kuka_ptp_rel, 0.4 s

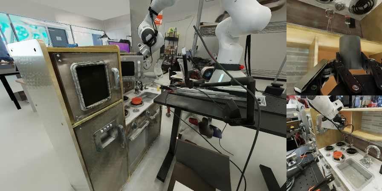R joints 39 29 -21 -119 149 158 -147, 636 210 309, 70 37 -62, -46 89 0, 43. Camera 41 832 428, 53 -76 -38, -82 -57 0

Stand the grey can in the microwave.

PTP_REL {A1 1.69, A2 5.32, A3 -0.61, A4 8.01, A5 7.38, A6 3.08, A7 -0.91}
GRIP(2.6)
